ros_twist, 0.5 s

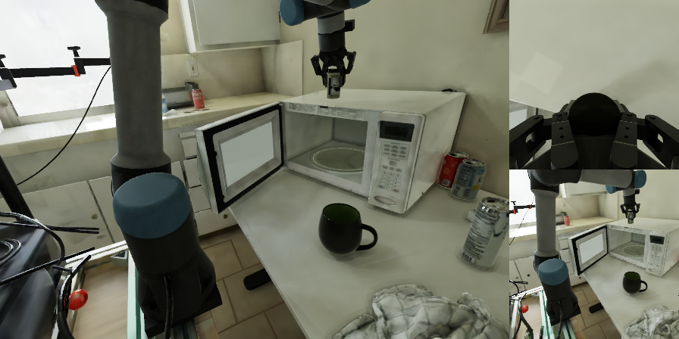R 613 260 382, 27 15 -95, 50 -87 0, 41. Camera 28 -392 469, 35 84 -42, 90 -42 -9

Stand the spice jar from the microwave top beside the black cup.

twist: {linear: {x: -0.205, y: -0.193, z: -0.053}, angular: {x: 0.00, y: 0.00, z: -0.10}}
gripper: {position: 0.001}
